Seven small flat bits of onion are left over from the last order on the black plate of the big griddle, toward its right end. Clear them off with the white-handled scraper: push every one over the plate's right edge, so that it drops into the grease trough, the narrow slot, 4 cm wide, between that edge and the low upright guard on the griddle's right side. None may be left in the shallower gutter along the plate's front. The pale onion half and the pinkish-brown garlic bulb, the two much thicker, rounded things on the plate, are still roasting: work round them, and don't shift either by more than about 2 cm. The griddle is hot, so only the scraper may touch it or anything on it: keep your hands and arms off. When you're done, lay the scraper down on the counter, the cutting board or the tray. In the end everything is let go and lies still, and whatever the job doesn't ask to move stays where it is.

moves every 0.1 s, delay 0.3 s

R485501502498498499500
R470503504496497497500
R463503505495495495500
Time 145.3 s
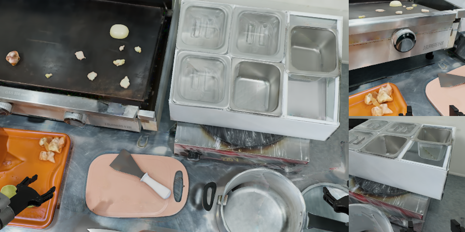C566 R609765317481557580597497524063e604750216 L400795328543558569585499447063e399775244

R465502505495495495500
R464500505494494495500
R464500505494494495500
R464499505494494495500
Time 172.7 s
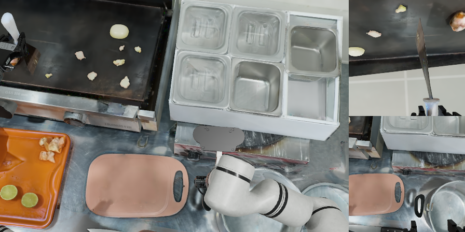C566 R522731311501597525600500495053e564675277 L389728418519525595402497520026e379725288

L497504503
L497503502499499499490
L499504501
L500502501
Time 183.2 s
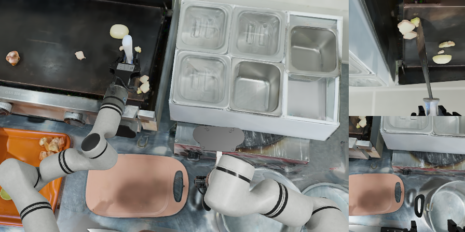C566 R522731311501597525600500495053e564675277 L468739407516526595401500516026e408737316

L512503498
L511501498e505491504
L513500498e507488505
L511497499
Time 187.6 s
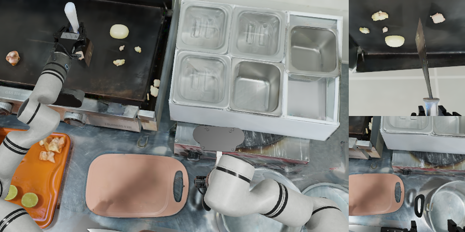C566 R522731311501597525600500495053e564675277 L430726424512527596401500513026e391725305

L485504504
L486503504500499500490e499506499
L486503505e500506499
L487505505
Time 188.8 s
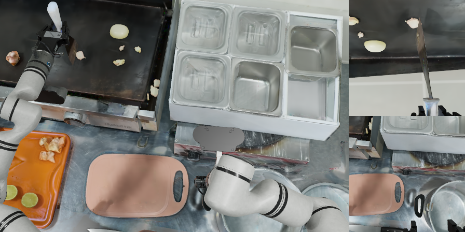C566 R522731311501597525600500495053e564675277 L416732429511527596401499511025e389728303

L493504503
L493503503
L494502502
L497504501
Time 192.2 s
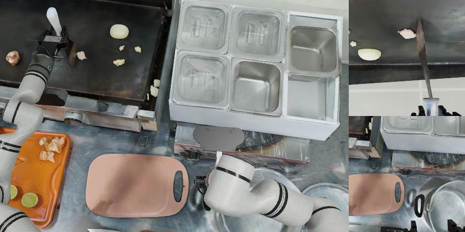C566 R522731311501597525600500495053e564675277 L415739431510527596401500510026e390733303

L514500500
L513500499
L515500499
L519500499
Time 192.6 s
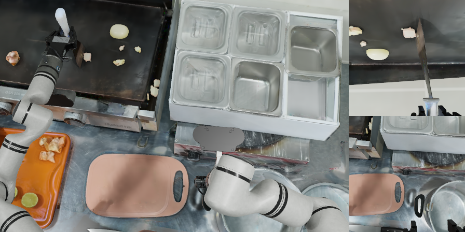C566 R522731311501597525600500495053e564675277 L420739430510527596401500511026e391734304

L519500499
L519500499
L519500499501502500490
L516500499
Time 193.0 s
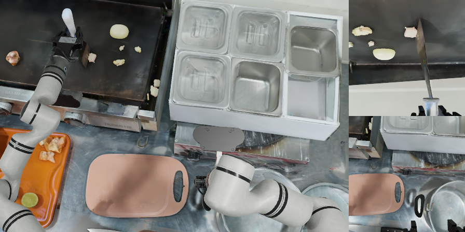C566 R522731311501597525600500495053e564675277 L425739430510527596401500510026e393735306

L515500499
L517500498
L520500498500502500490
L519500499
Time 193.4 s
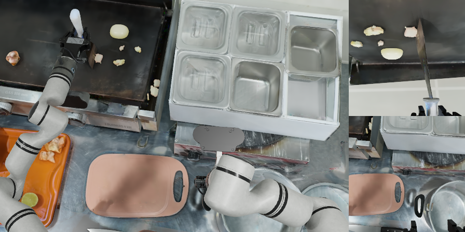C566 R522731311501597525600500495053e564675277 L431739429511526596401500511026e395736308

L519500499
L519500498500502500490
L517500498
L516500499500502499490
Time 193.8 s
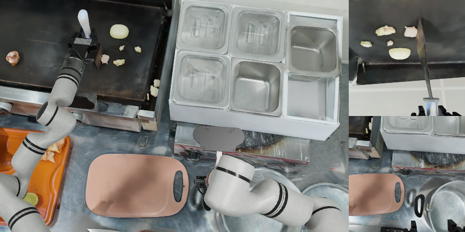C566 R522731311501597525600500495053e564675277 L437739429511526596401500512026e397737309

L518500498500503500490
L519500498
L520500498499502499490
L520500498500503499490
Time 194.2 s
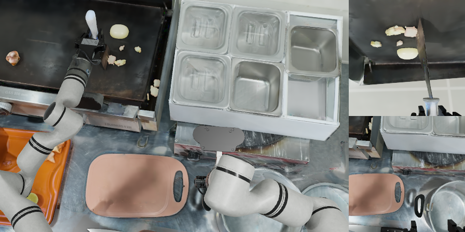C566 R522731311501597525600500495053e564675277 L442739428514526596401499514026e400737311

L519500498500503500490
L516500498
L517500498
L518500497
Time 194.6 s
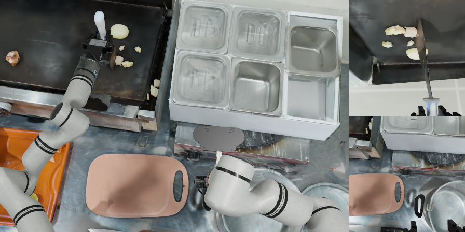C566 R522731311501597525600500495053e564675277 L448739427516526595401499517026e402737312

L520500497
L519500497
L519500497500502499490
L519500497
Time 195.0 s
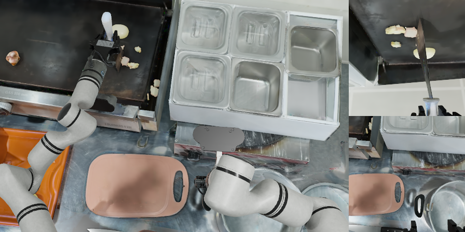C566 R522731311501597525600500495053e564675277 L453739427516527595401499517026e404738314

L516500497
L517500497
L518500497
L520500497
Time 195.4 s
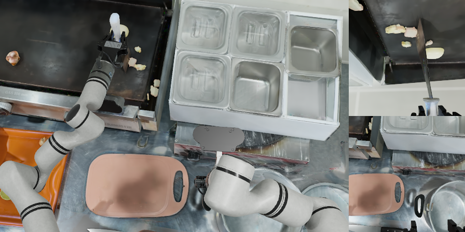C566 R522731311501597525600500495053e564675277 L459739425517526595402500518026e408738316

L519500497
L519500497
L519500497500500500490
L516500497
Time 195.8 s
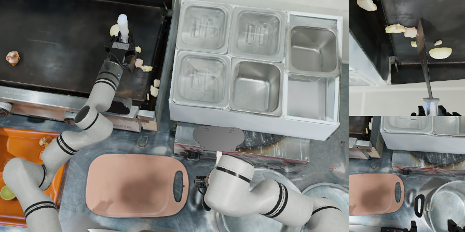C566 R522731311501597525600500495053e564675277 L465739424517526595402500518026e412739317

L516500497
L517500498
L520500497
L519500497e509492505
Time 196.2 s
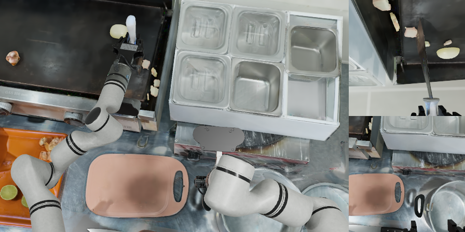C566 R522731311501597525600500495053e564675277 L469739424516526595401500517026e415739319

L514500498e505490504
L513499498
L516498498
L516497497
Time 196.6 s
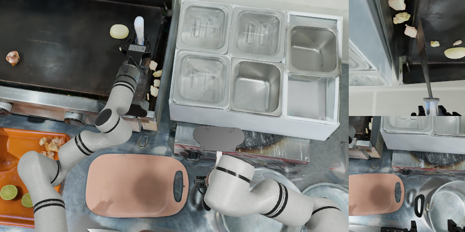C566 R522731311501597525600500495053e564675277 L475739423516526595401500517026e419737320

L515495497
L515493498e508487504
L497477504501499500490e498476503
L476458510502498500490
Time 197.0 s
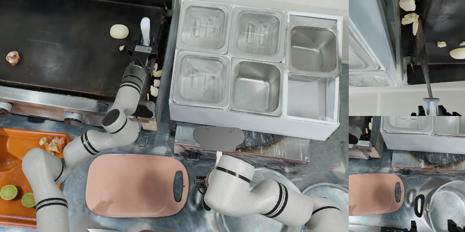C566 R522731311501597525600500495053e564675277 L479739422516527595401500517026e422735321

L473462510503497499490
L486478506
L492488505501500499490
L489487506
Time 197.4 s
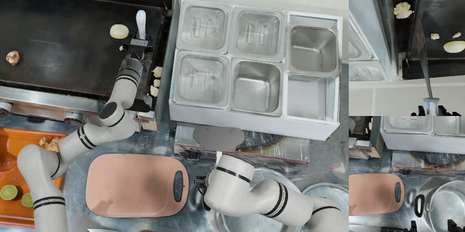C566 R522731311501597525600500495053e564675277 L475732424513528595401499514026e421729322

L489487505501499499490
L489487505502499499490
L489486505502499500490
L492488505
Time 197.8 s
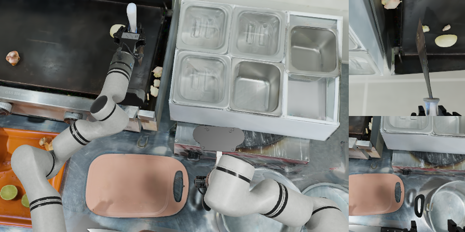C566 R522731311501597525600500495053e564675277 L469729426511528595401500512026e418726321

L491491505502499499490
L491494505
L488497505501498499490
L487497506
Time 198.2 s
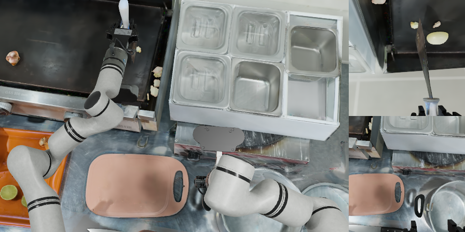C566 R522731311501597525600500495053e564675277 L465727428509528596401499510026e417725321

L489496505
L488496506502499499490
L488497506
L491496505502499500490
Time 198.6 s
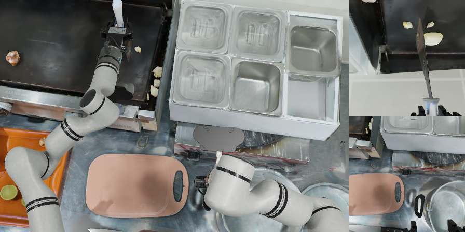C566 R522731311501597525600500495053e564675277 L459729430507528596400499508026e415726320

L490498505
L490498505502499500490
L488500505
L491499505502499499490
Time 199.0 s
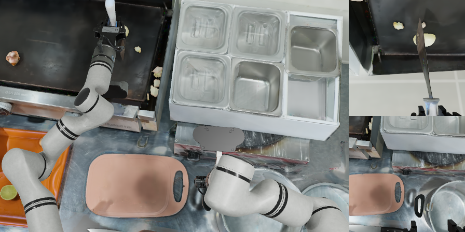C566 R522731311501597525600500495053e564675277 L455730432505528596400500506026e413727320

L491498505
L493497504502499500490
L494498504
L495498504
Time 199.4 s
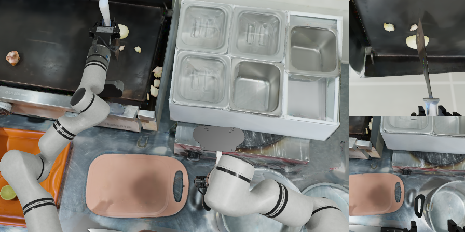C566 R522731311501597525600500495053e564675277 L450733434503528596400500503026e412728319

L496498503
L498499502
L500499502
L501499501
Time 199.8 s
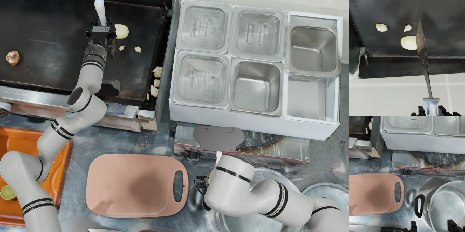C566 R522731311501597525600500495053e564675277 L447734435502528596400499502026e411729319

L502499501
L502499501501500500490
L503499501
L503498501
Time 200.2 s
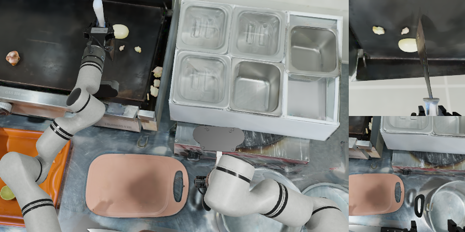C566 R522731311501597525600500495053e564675277 L445736435502528596400500502026e411730318

L502498501
L501499501
L502500501
L503499501
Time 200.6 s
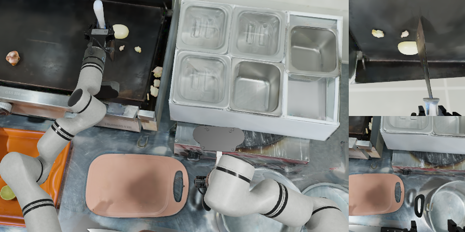C566 R522731311501597525600500495053e564675277 L445738436501528596400500501026e411731318

L503500501
L502501501
L502501501
L502500500
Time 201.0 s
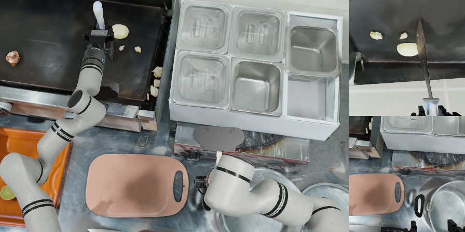C566 R522731311501597525600500495053e564675277 L445739436501527596400499501026e410732318

L502500500
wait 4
L507500500
L513500500
L514500500
L513500500
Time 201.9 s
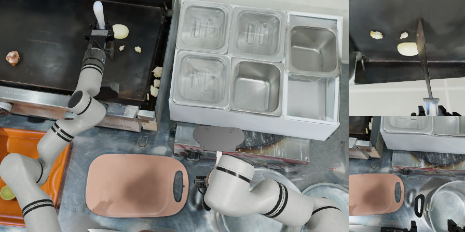C566 R522731311501597525600500495053e564675277 L446739436501527596400500502026e411732318

L513500500500501500490
L517500500
L516500500
L513500500
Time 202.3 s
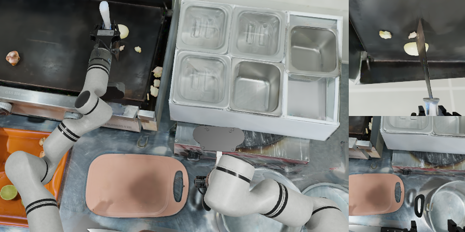C566 R522731311501597525600500495053e564675277 L451739436502526596400499502026e414732319

L512500500500502500490e503493502
L514500500e502492501
L516500500500503500490
L517500500500504500490
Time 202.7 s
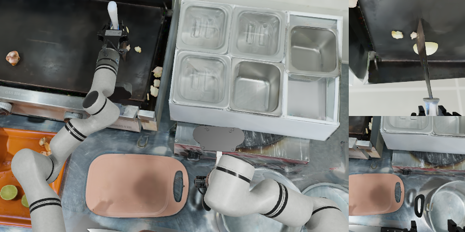C566 R522731311501597525600500495053e564675277 L456739436504526596400500504026e417732320

L517500500499503499490
L515500499499503499490
L516500499500503500490
L515500499500503500490
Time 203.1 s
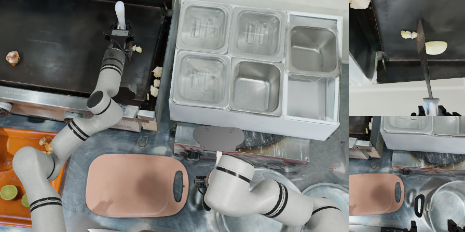C566 R522731311501597525600500495053e564675277 L462739436507526596400500507026e418730321

L518500499500503500490
L517500499500503500490
L518500499500503500490
L515500499500503500490
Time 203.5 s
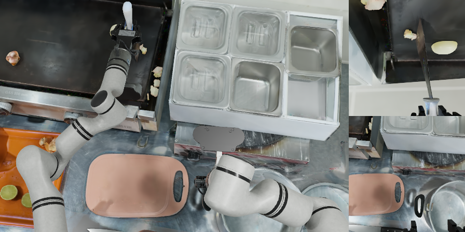C566 R522731311501597525600500495053e564675277 L467739436510526596401500511026e420730321

L515500498
L515500498
L517500498e509493503
L515500498e508493502
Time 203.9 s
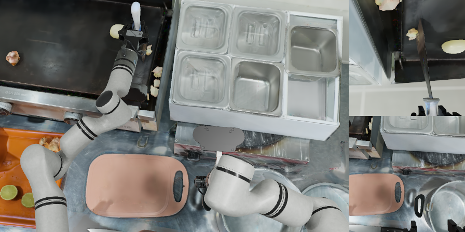C566 R522731311501597525600500495053e564675277 L473739435514526596401500514026e423730322

L514498498
L515497498
L513497498
L513495498
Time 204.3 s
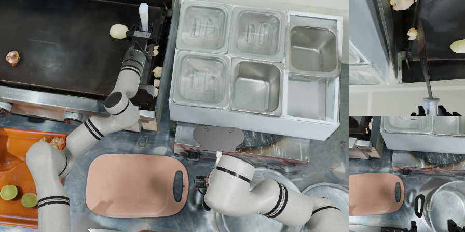C566 R522731311501597525600500495053e564675277 L478739434514526595401499514026e426728323

L512490499
L503475490498501500490
L489462482494501501490
L480454474492500500490
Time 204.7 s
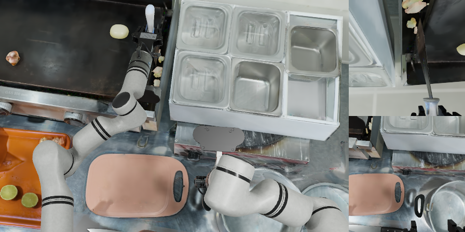C566 R522731311501597525600500495053e564675277 L483739433514528595401500515026e428726323

L481459466490500500490
L481463463489500501490
L480463463488500501490
L481463462488500501490
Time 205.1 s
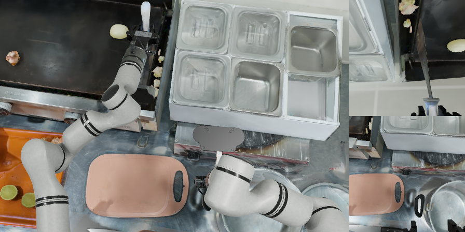C566 R522731311501597525600500495053e564675277 L477728423514541590401499516026e426715322

L481462462489500500490
L482463462489500500490
L482463462488500501490
L492474477494500500490
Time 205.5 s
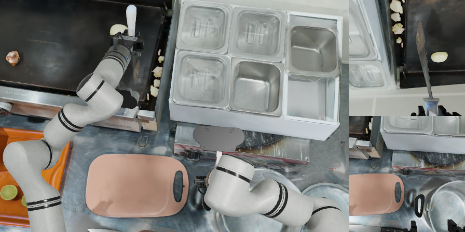C566 R522731311501597525600500495053e564675277 L469719410512556582401499516026e424703318

L501486492
L500496499
L499496500
L499496501
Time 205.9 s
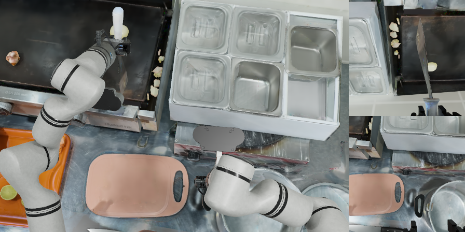C566 R522731311501597525600500495053e564675277 L464709398511567574401500515026e427691313

L500496501
L500496500
L500497500
L500497500
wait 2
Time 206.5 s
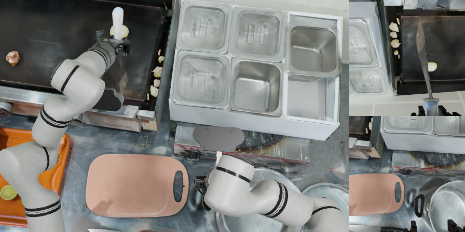C566 R522731311501597525600500495053e564675277 L464708398511566574401500515026e427691313

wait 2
L500505497499499499490
L500510493498497497490
L498514491497497497490
L497514491497497498490
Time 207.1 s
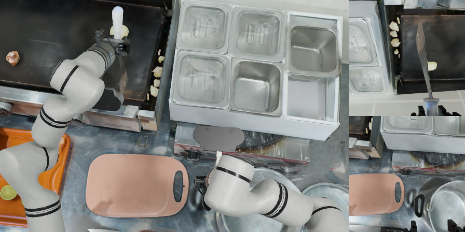C566 R522731311501597525600500495053e564675277 L464708398512566574401501515026e427692313

L497514491497496498490
L498515490497497497490
L498515490497497497490
L497514491497497498490
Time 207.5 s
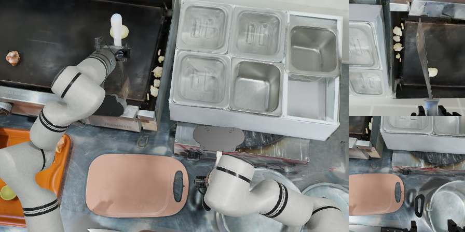C566 R522731311501597525600500495053e564675277 L463713394510568573401505510026e424694314

L498513492497497498490
L498514491497497498490
L498515491497497498490
L498515491497496497490
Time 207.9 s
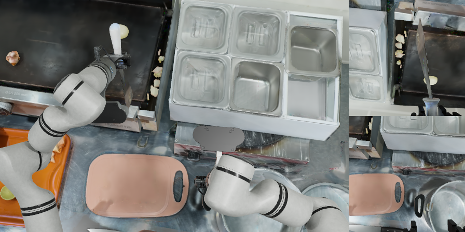C566 R522731311501597525600500495053e564675277 L463717391510570571401509506026e422696315

L497515491496496497490
L498515490496497498490
L499515490497497498490
L499513492497498498490
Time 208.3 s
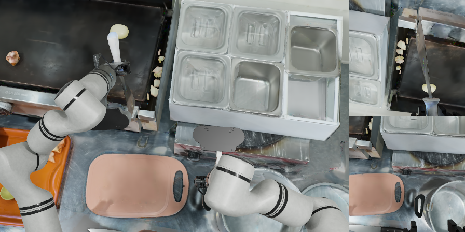C566 R522731311501597525600500495053e564675277 L462722388510571569401513500026e420698315

L498514493496497498490
L499515492496496498490
L500516490496497498490
L499516490497497498490
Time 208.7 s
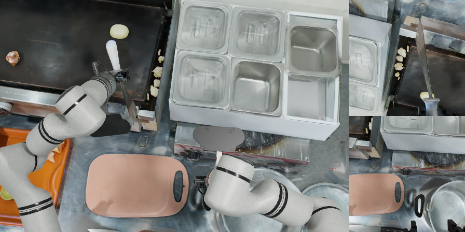C566 R522731311501597525600500495053e564675277 L462726385509574567402517495026e418700316

L498516491497497497490
L498516491496497497490
L498515491496496498490e494501498
L499511493497498499490e495498497
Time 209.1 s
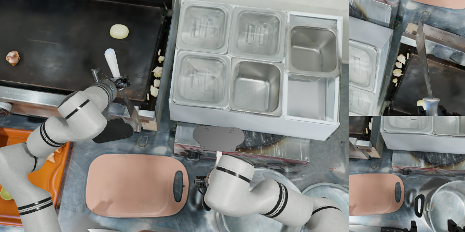C566 R522731311501597525600500495053e564675277 L462731382509576565403520489026e417702316

L498510494497498499490
L498513493497496498490
L498516491496496498490
L498516491496497497490
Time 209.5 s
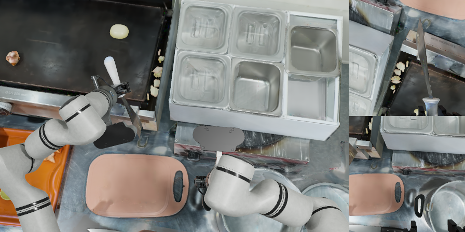C566 R522731311501597525600500495053e564675277 L461736379509578562404523484026e415703316

L498515491496496497490
L498516491496496497490
L499515491496497498490e494500497
L499515491496497498490e493500497
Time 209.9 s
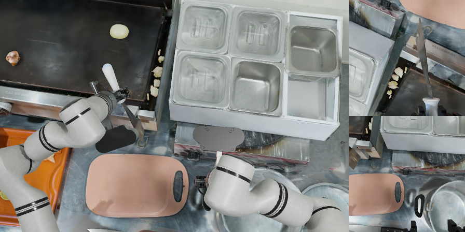C566 R522731311501597525600500495053e564675277 L461741376508580559406527477026e413704316

L498514492497496498490
L498515492496496497490
L499516491496496497490
L499516491496496497490
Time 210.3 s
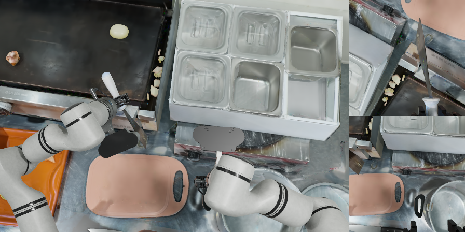C566 R522731311501597525600500495053e564675277 L460746372509582556409529471026e411706316

L499516491496497497490
L499513493497497498490
L500513493497497497490
L499514492497496497490e493503498
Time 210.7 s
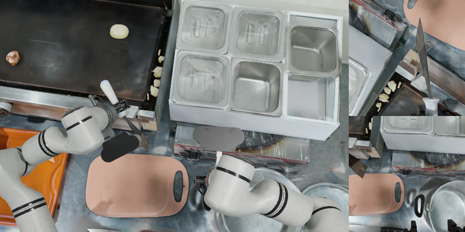C566 R522731311501597525600500495053e564675277 L460750370509584553412531465026e410708316

L499516491496496497490e493504497
L498515492496496497490
L498516492496496497490
L499516491496496497490
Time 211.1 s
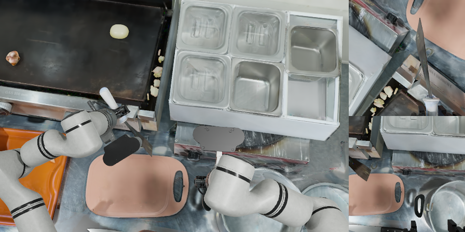C566 R522731311501597525600500495053e564675277 L460756367511586550415534459026e408710315

L500512493497497498490
L500511494498497497490
L500513493497496496490
L499516492496496497490
